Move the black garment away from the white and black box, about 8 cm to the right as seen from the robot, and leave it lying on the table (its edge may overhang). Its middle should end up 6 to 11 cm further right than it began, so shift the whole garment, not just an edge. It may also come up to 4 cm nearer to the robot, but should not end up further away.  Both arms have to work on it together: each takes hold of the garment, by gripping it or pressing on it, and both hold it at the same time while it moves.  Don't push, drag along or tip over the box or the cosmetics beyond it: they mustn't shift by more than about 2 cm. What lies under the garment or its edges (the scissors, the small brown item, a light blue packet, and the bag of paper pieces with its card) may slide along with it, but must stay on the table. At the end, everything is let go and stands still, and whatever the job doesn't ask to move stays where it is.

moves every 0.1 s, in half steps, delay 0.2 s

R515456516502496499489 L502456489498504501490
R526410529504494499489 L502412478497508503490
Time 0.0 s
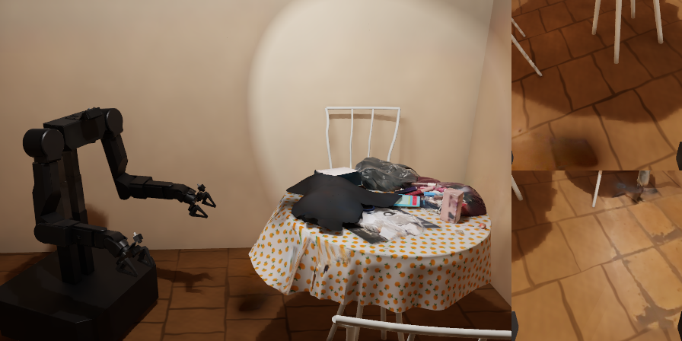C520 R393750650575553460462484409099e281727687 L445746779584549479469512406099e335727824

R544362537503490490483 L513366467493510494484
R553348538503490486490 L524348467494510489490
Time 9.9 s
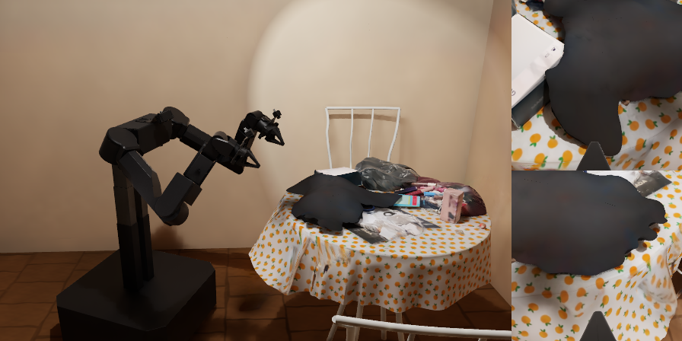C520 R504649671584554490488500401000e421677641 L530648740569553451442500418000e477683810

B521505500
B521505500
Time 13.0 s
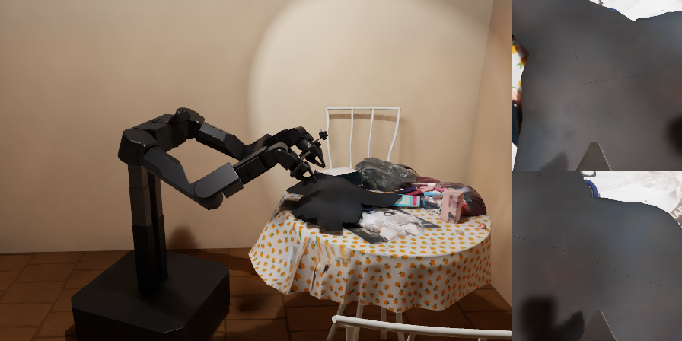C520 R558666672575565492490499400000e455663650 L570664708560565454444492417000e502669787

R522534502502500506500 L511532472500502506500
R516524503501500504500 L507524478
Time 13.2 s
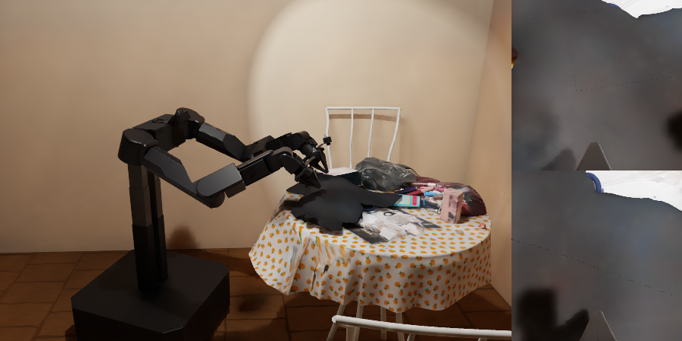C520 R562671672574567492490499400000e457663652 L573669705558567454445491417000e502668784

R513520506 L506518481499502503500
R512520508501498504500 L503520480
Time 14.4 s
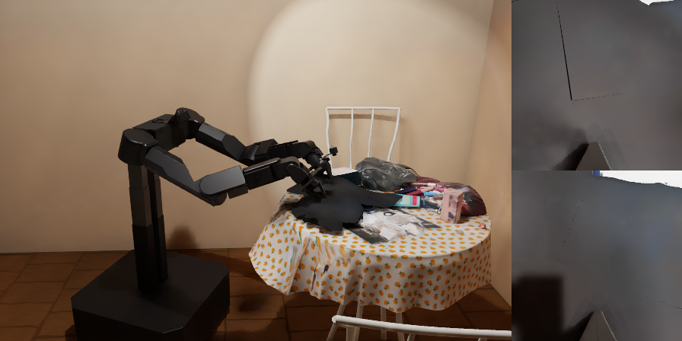C520 R567680671572569493491499400000e458663656 L578677702556569454446489417000e502668780

R500518511 L493512488
R498516511 L492512486
R497514510 L491512488
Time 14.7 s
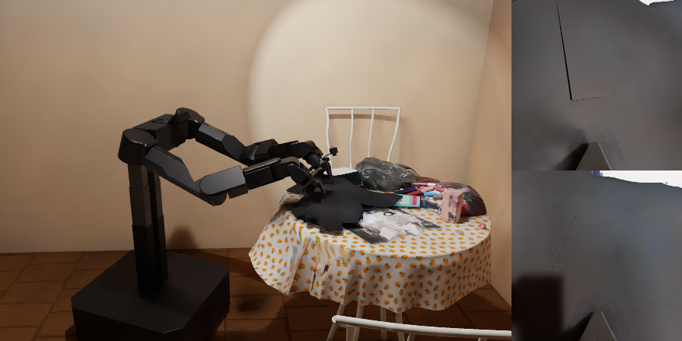C520 R567680671572569493491499400000e459663656 L578677702556569454446489417000e502668780

R498514511 L492512490
R497514510 L493510492
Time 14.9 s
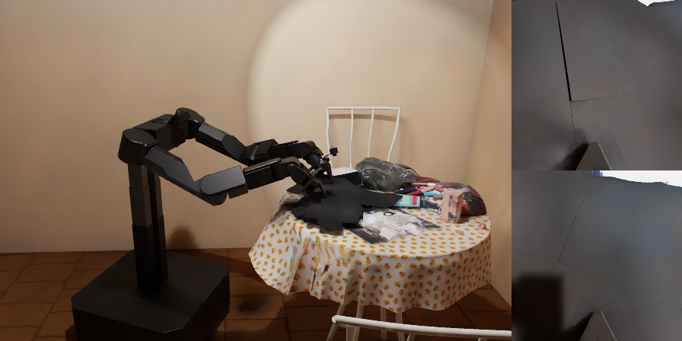C520 R567680671572569493491499400000e459663656 L578678701556569454446489417000e502668780

R497512510 L494510496
R497512510 L497510497
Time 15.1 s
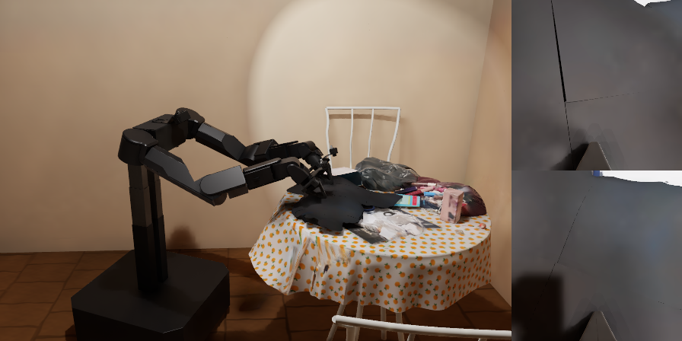C520 R567681671572569493490499400000e459663656 L577678701556569454445489417000e502668779

R497512510 L497510499
R497512510 L498510501
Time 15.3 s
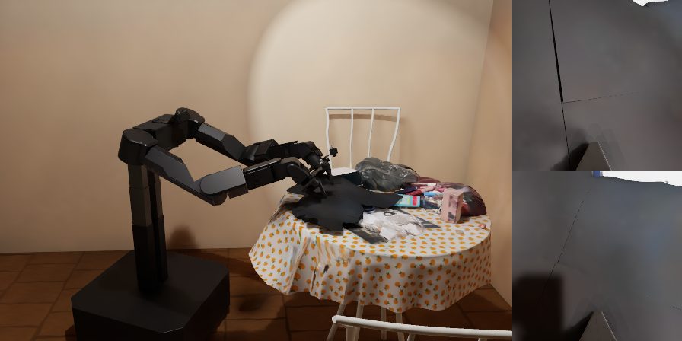C520 R567681671572569493490499400000e459663656 L577678700556569454445489417000e502668779

R499512509 L498508501
R499512509 L498508501
R497512510 L498508501
R497510510 L498508501
R497510510 L498508501
R497510510 L498508501
R499510509 L498508501
R499510509 L498506501
R497510510 L498506501
R497510510 L498506501
R497510510 L498506501
R497510510 L498506501
R490508495 L491504488
R483508483 L484504476
R473508463 L473502457
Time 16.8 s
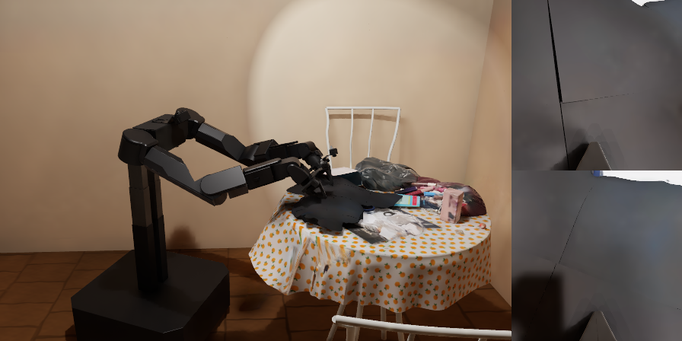C520 R567681671571570493490499400000e459663656 L577678700555569454445488417000e502668779

R470510447 L467502446
R467508440 L460502434502506499500
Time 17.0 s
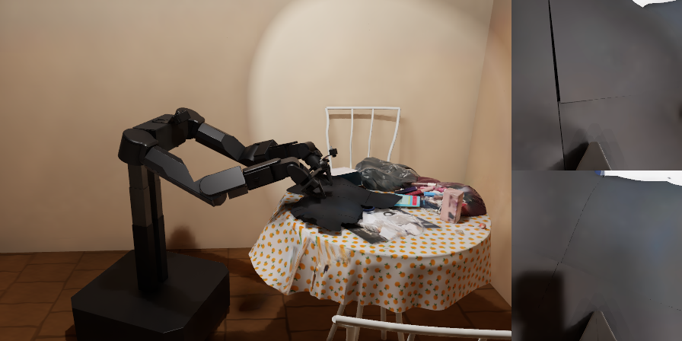C520 R566681671571570494492500400000e458664655 L577678699556569454447488416000e501668778

R467506433 L457500431502506499500
R473504446 L465498445502506499500
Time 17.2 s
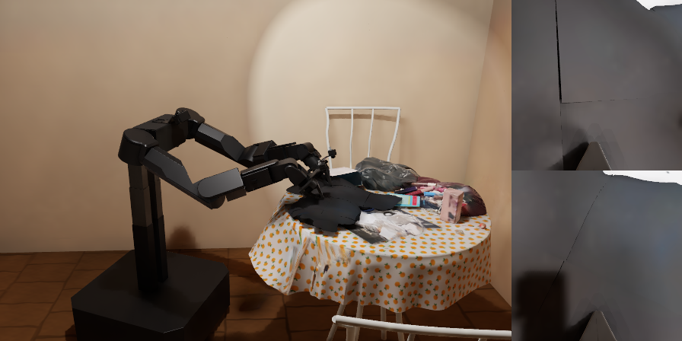C520 R564682669571570495494500400000e456665652 L575678696556570455448488416000e501668775

R478504453 L469498452501506497500
R480504458 L476496458
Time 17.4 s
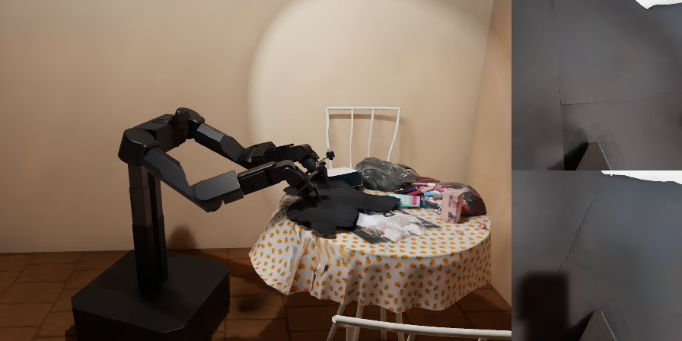C520 R561682664571570495493500400000e454666649 L572679692556570455448488416000e500668772

R481504460 L476496458
R482504462 L474496458
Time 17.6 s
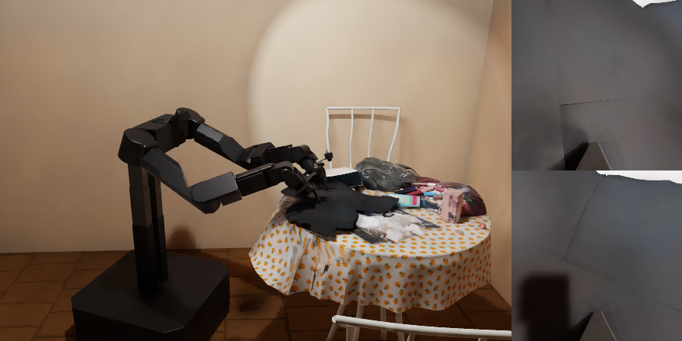C520 R560682661571570495493500400000e452667647 L571679689556570455448488416000e500669770

R485504471 L479496465501506497500
R486504473 L480494469501506497500
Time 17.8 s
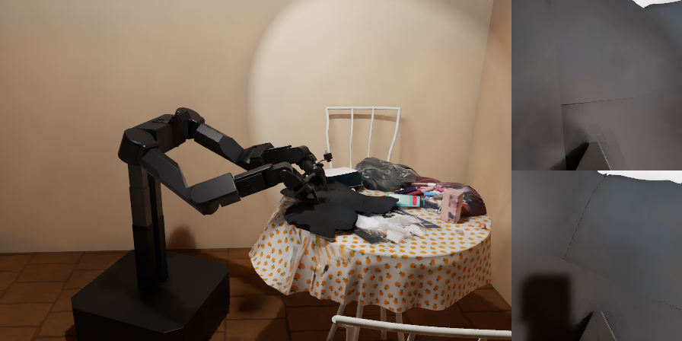C520 R559682659571570495493500400000e451667645 L570679687556570455448488416000e499669769

R486504473 L480496469
R485504471 L479496465
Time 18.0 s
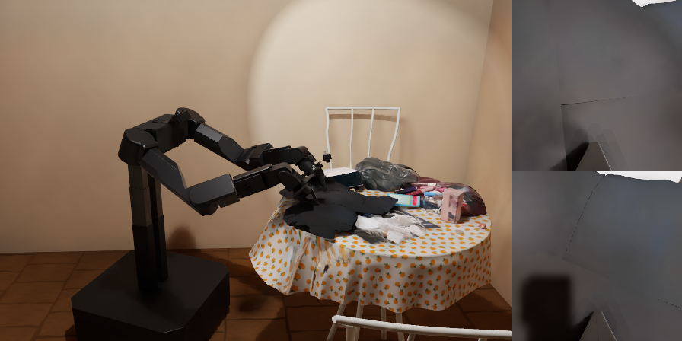C520 R558682658571570495493500400000e450667644 L569679686556570455448488416000e499669768

R486504469 L478494463
R487504471 L479494465
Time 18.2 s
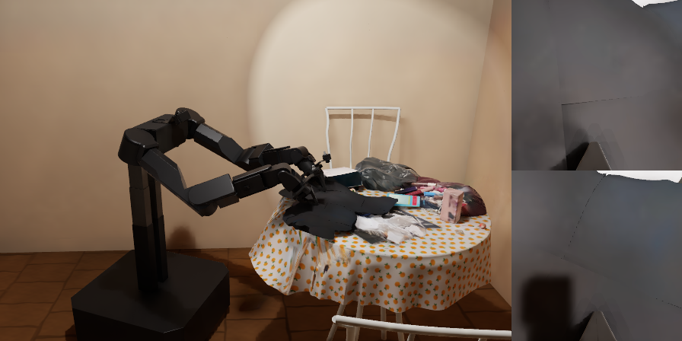C520 R558682657571570495493500400000e449668644 L568679685556570455448488416000e499669767

R489504476 L483494470
R490504480 L485494476
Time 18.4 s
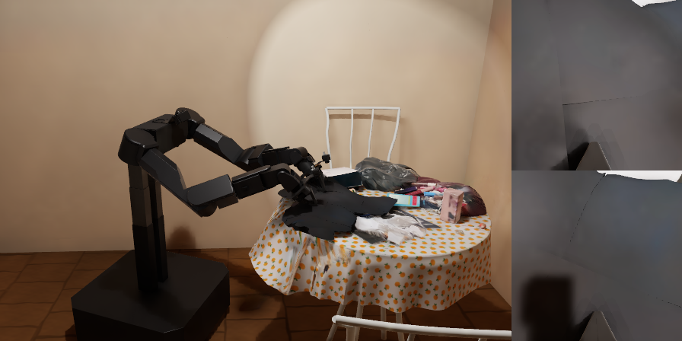C520 R557682656571570495493500400000e449668643 L567679684556570455448488416000e499669766

R492504484 L485494478
R492504484 L485494478
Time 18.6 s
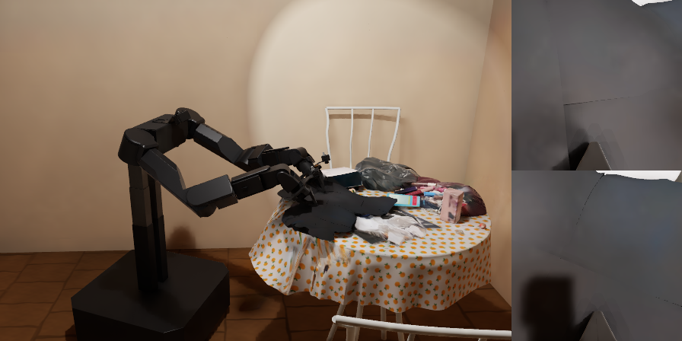C520 R557682655571570495493500400000e448668642 L567679683556570455448488416000e499669766

R492504484 L485494478e502488493
R492504484 L486494480e502488493
R493504488 L487494483503506497500
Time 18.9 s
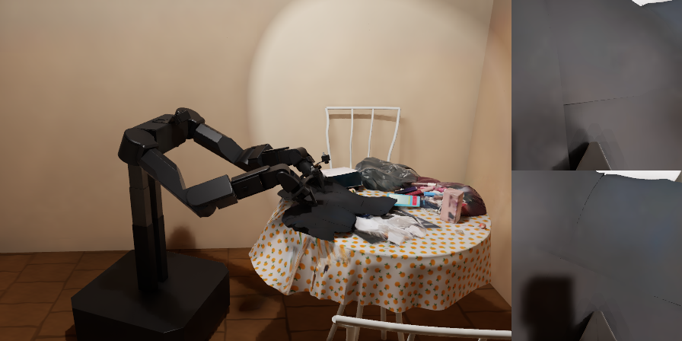C520 R557682655571570495493500400000e448668642 L567679683556570455448487416000e499668766

R498504494 L491492488
R498504494 L491492488
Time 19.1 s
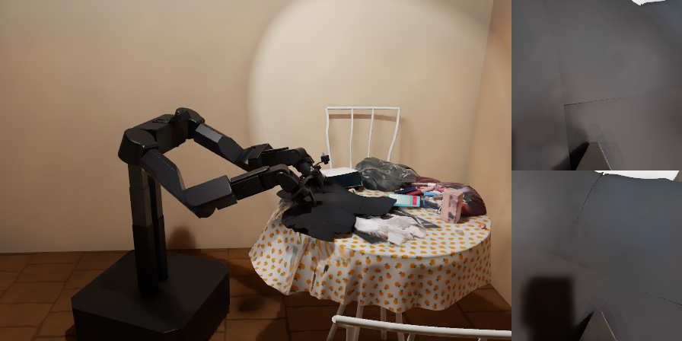C520 R556682654571570495493500400000e447668642 L566679682556570455447488416000e499668766

R498504494 L491492488
R498504494 L491492488
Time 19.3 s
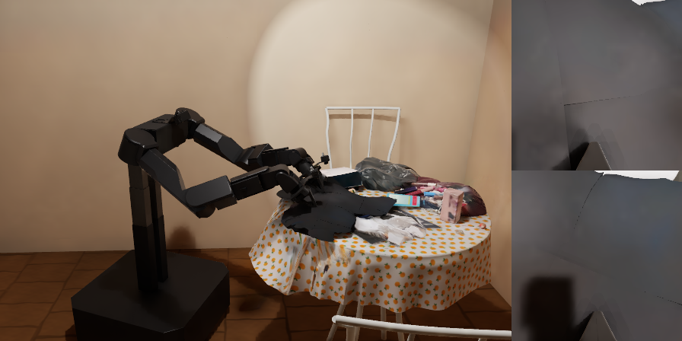C520 R556682654571570495493500400000e447668642 L566679682556570455447488416000e499668766

R498504494 L491492488
R498504494 L491492488
R498504494 L491492488
R498504494 L491492488
R498504494 L491492488
R499504496 L491492488
R499502496 L491492488
R503486501 L499474498
R505468509 L508456510
R508438510 L510428509
R510408505 L514400510498498494500
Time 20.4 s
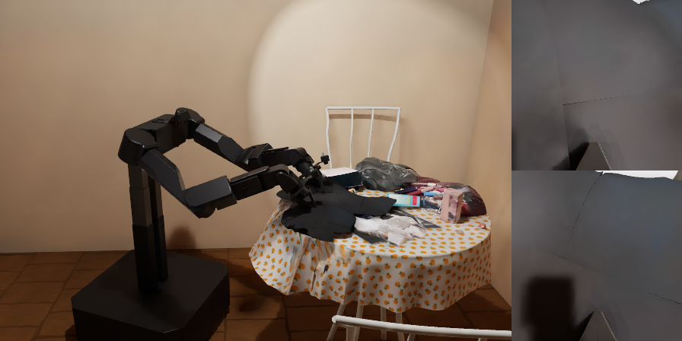C520 R555682653570571495492500400000e447668642 L566679682554571455446488417000e499667766

R502376506497500486540 L506372521496498484540
R495344508495500476540 L497344531492500473540
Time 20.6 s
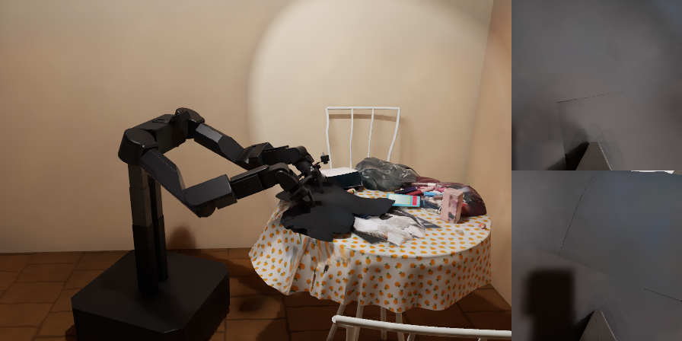C520 R554681653568574495492500400000e448667641 L564678682551574455445488417000e499666765

R477356517494498472540 L481358547493502469540
R462372508494500472540 L480378565493498469540
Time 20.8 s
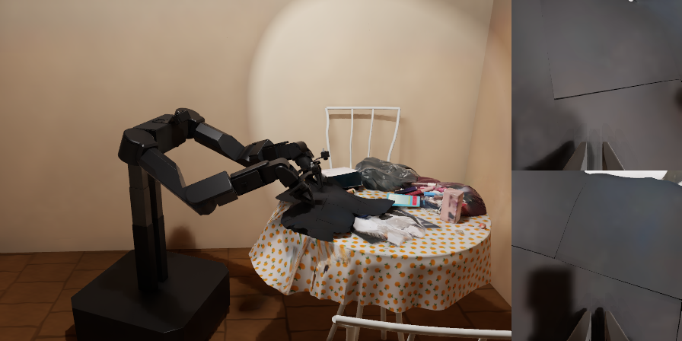C520 R553675653567574494491501400019e448665641 L563673682550574456445488417019e500664766

R455392506493500475540 L476400567491500471540
R448412511493500477540 L466422562493502475540e513496574
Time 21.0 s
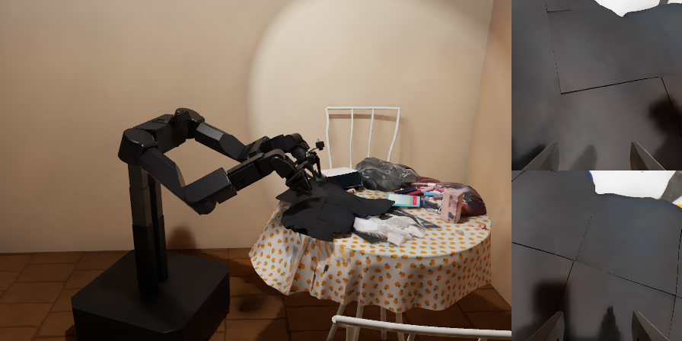C520 R550666655571570494491501400049e447664639 L560664687555570455444491417050e501663770

R441430518494498479527 L463438567493500477527e512496579
R442436517495498481513 L465438566495502476513
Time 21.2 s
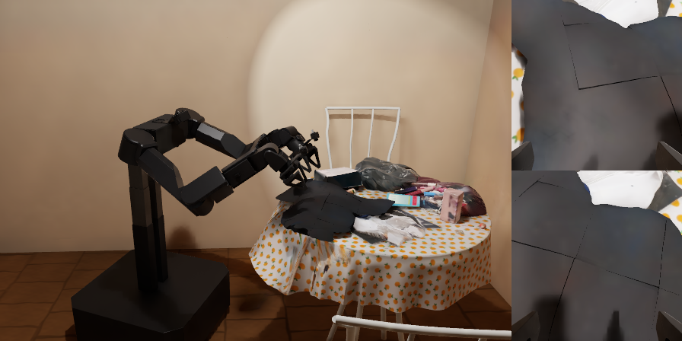C520 R545660655575566493490500401079e444664636 L557658692559567454444493417081e502664776

R463438510496498482500e479480472 L476442545495502481500
R471440509496498482500e481474473 L477450536496502482500
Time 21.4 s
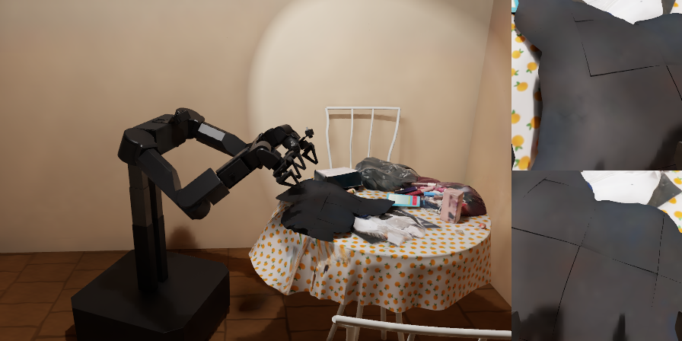C520 R539658656576564492490500401097e441666634 L554657698562564454444495417098e503665782

R469450507493500486500 L481452539496500482500e508476550
R471442513494498483500 L485454544496498482500e508472557
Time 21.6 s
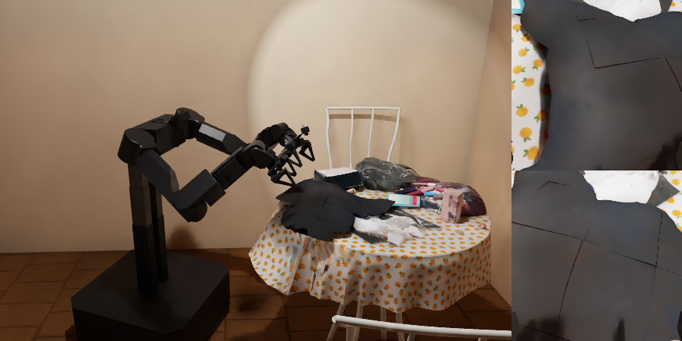C520 R536657657578562493490502401099e438667632 L551655700562562453443496418099e503666786

R475450514494498483500 L490452540497500482500
R479460506497500486500e486476480 L487446528496500482500
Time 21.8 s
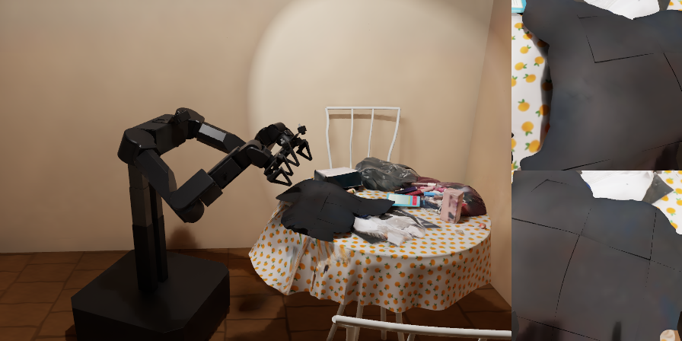C520 R533655657579561492489501401099e436666630 L549656703563562453443496418099e503666788

R482462503496500489500e487468477 L489448528494500483500
R484456502494500489500 L493454528494500485500e508462540
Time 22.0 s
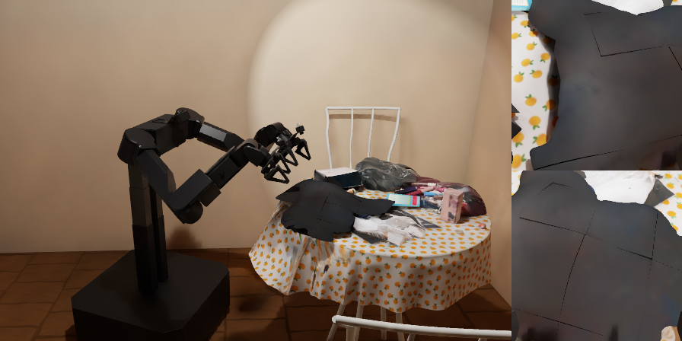C520 R530655658580559492489501401099e435666629 L548655705564561453443498418099e503665791

R488442509494498485500 L493460528495500487500e510458543
R489442511494498485500 L497456531500498483500
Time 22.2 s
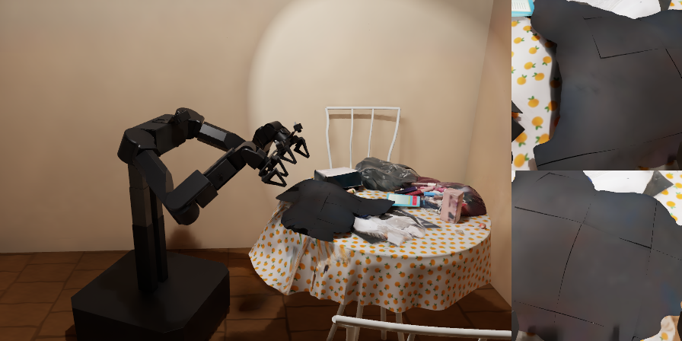C520 R528657657580560491488501401099e433666627 L547655706565559452442497418099e504665793

R489448504495500487500e494464483 L494434524496500482500
R494452500495500487500e496464484 L496436519494500485500
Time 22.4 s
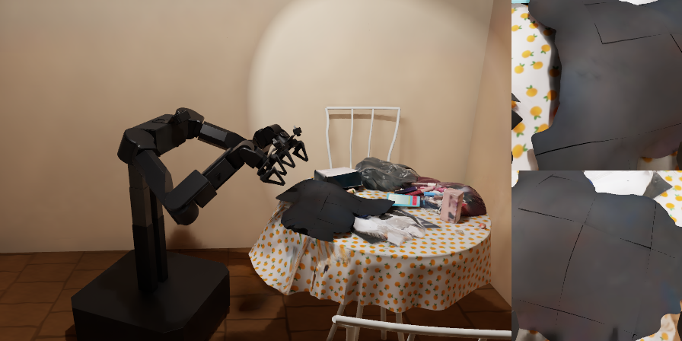C520 R527656658581559492489501401099e432665627 L546658708564561453442498418099e504664796

R496450501494498489500 L502442516494498485500e507466519
R501448504496498489500 L504444516495498487500e507466519
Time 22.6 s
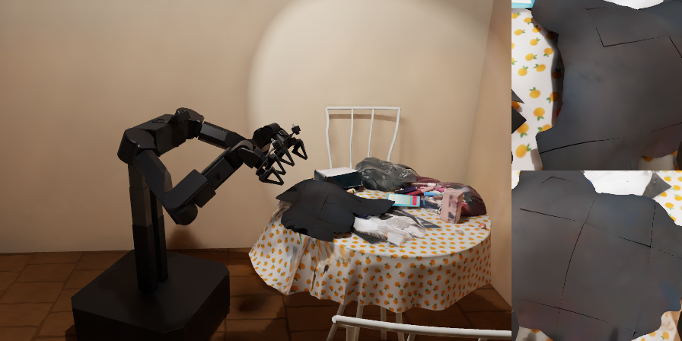C520 R526656658581558491488501401099e431665626 L545657708565559453442499419099e504663797

R502446506497498486500 L501444515497500486500
R502448506498498488500 L503446514495500487500
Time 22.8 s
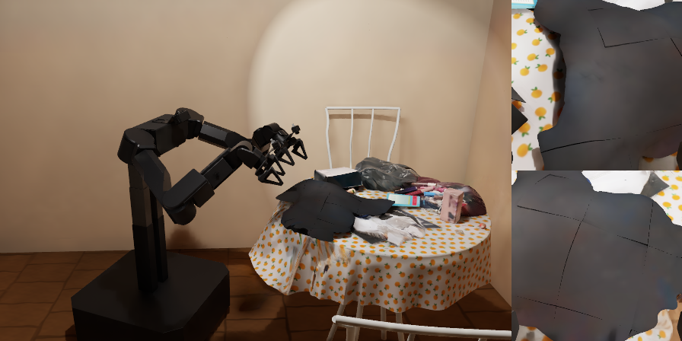C520 R526656658581558491488500401099e431664625 L545656709566559453443499418099e504663797

R500450506498498488500 L503446514495500487500
R501462504497500493500 L502458512495498491500
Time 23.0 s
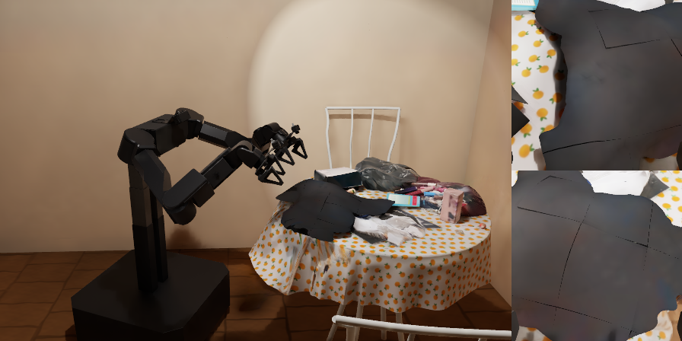C520 R526655658581558491489500401099e431663625 L545655709566558453443499418099e504662798

R501480502 L500478504496500495500
R503490501 L498492501
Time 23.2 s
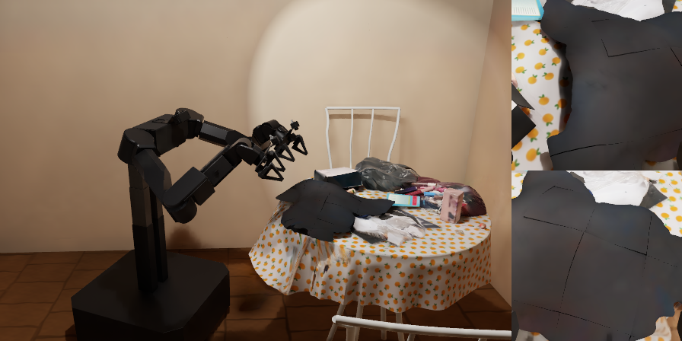C520 R526652658583555491489500401099e431662625 L545652710568556453443500418099e505660799

R502494499 L501494504
L503496503
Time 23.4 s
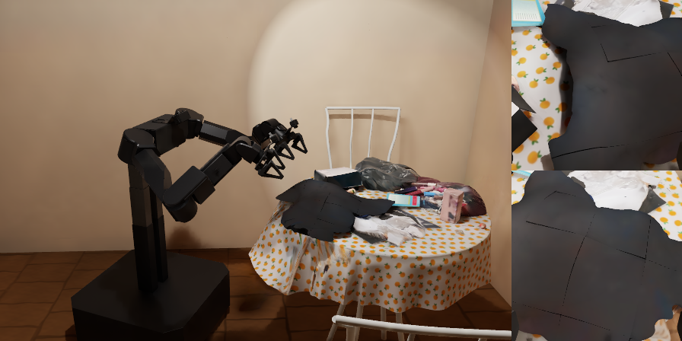C520 R526650659583555491489500401099e431661625 L545650710569555452443500418099e505660799

L501496502
hold
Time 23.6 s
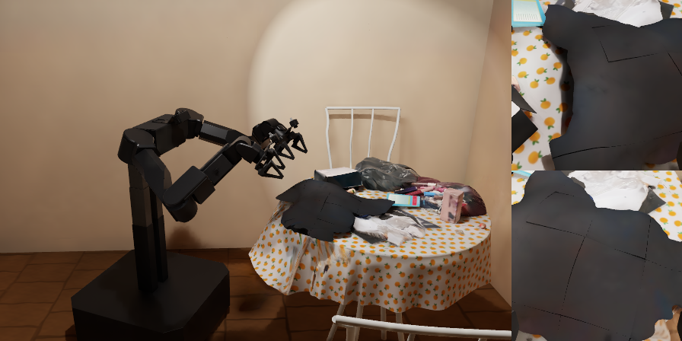C520 R526650659583554491489500401099e431661625 L545650710569555452443500418099e505659799

hold
hold
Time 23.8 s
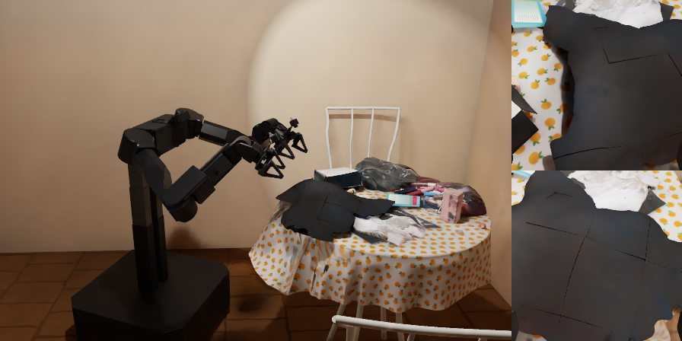C520 R526650659583554491489500401099e431661625 L545650710569554452443500418099e505659799

hold
hold
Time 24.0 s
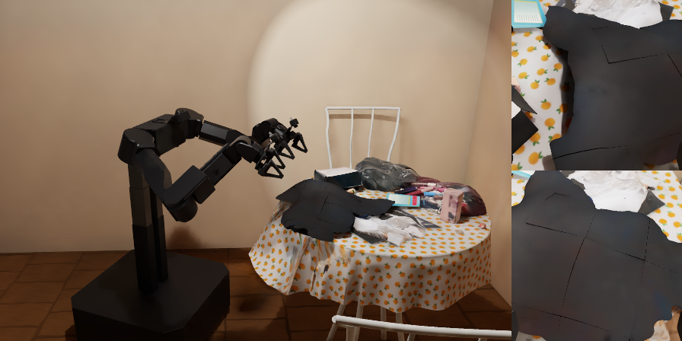C520 R526650658584554490489499401099e431661625 L545650710569554452443500418099e505659799

hold
hold
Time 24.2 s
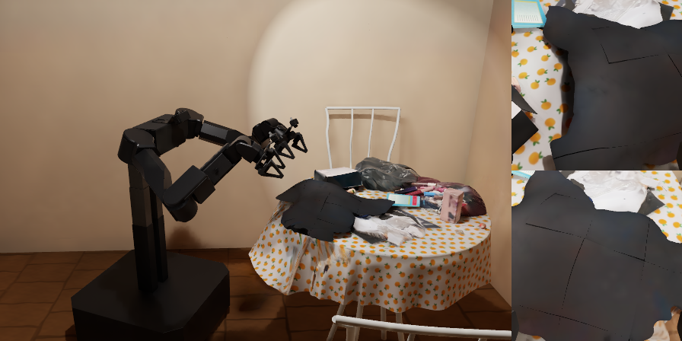C520 R526649658584554490489499401099e431661625 L545650710569554452443500418099e505659799

hold
hold
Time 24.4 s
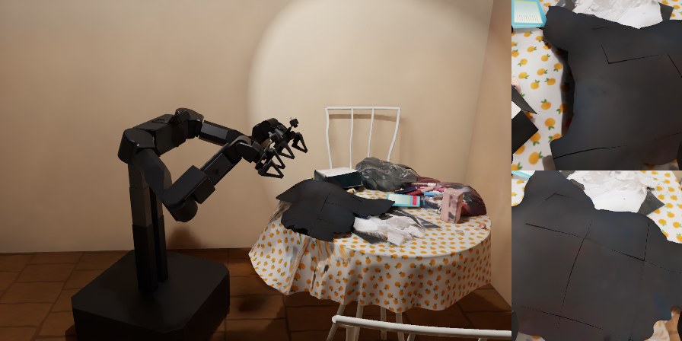C520 R526649658584554490489499401099e431661625 L545650710569554452443500418099e505659799

hold
hold
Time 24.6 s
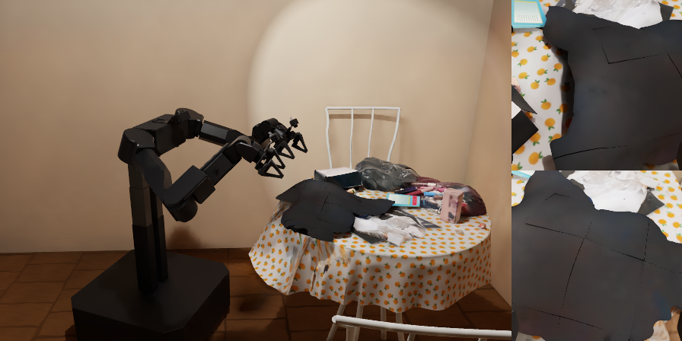C520 R526649658584554490489499401099e431661625 L545650710569554452443500418099e505659799

hold
hold
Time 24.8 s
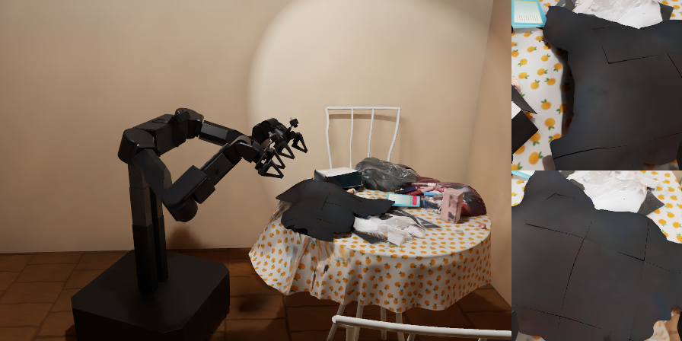C520 R526649658584554490489499401099e431661625 L545650710569554452443500418099e505659799

hold
hold
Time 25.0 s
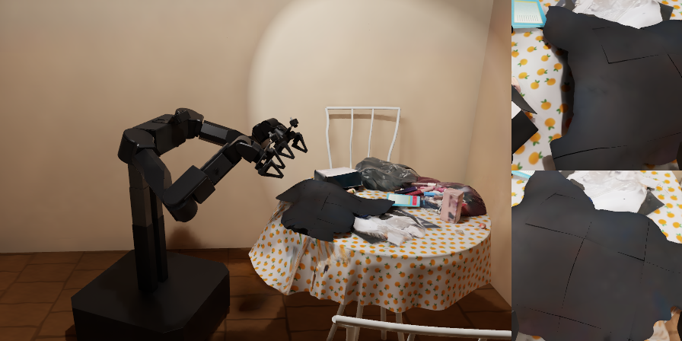C520 R526649658584554490489499401099e431661625 L545650710569554452443500418099e505659799

done
